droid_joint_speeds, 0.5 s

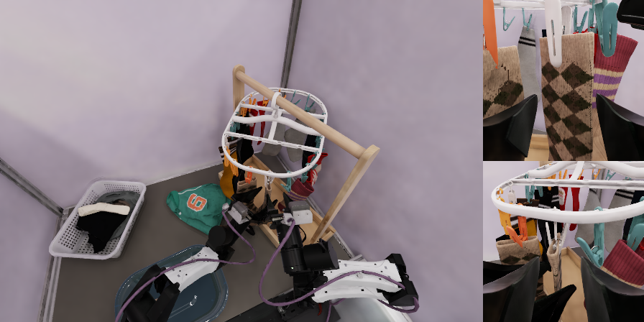R joints 63 36 33 59 69 -54, 217 -267 394, 93 -25 28, -26 -97 0, 43. L joints -63 130 91 73 7 -5, 279 -270 309, 28 -79 55, -94 -33 1, 66. Camera -59 -41 916, 63 -26 -73, -38 -92 0

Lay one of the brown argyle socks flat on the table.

[0.00, 0.00, 0.00, 0.00, 0.00, 0.00, 0.49, 0.00, 0.00, 0.00, 0.00, 0.01, 0.00, 0.85]
